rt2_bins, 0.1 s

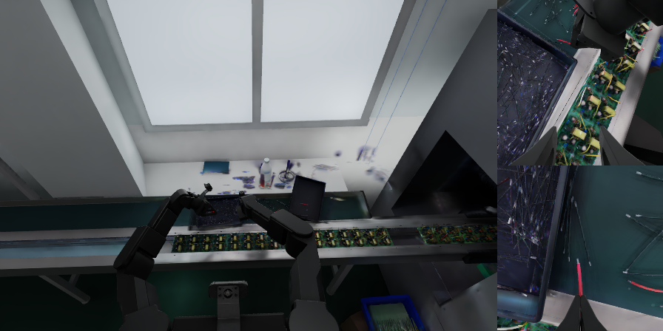R 592 -50 34, 13 5 -99, 29 -96 -1, 0. L 558 105 155, 4 -70 -72, -80 -45 39, 33. Camera -109 -54 1141, 70 -1 -72, -3 -100 -2

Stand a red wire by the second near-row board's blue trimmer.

0 128 128 128 128 128 128 255 128 128 128 128 128 128 169
